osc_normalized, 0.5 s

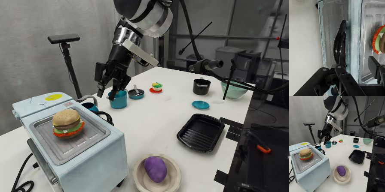R 649 189 258, 9 56 -82, 17 81 57, 45. Camera 291 501 488, 49 -74 -46, -84 -54 -3

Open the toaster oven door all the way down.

[-0.020, -0.098, -0.286, 0.468, -0.091, 0.009, 0.07]
